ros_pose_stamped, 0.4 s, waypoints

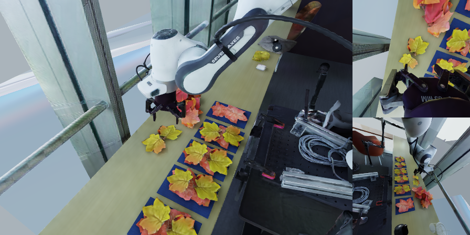R 668 152 124, 3 -2 -100, -94 -33 -2, 86. Camera 345 637 682, 37 -64 -68, -87 -50 0
pose: {position: {x: 0.6683, y: 0.1516, z: 0.1238}, orientation: {x: -0.815, y: 0.579, z: -0.020, w: 0.000}}
gripper: {position: 0.0864}

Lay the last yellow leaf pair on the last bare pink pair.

pose: {position: {x: 0.6783, y: 0.1782, z: 0.1297}, orientation: {x: -0.809, y: 0.588, z: 0.003, w: 0.005}}
gripper: {position: 0.0862}
